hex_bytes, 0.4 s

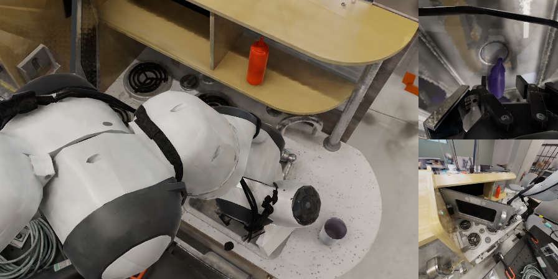R 48 961 368, -35 87 35, -72 0 -69, 52. Camera 913, 0 87 49, 100 0 0

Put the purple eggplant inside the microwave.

8058047FE8047FD808DBF
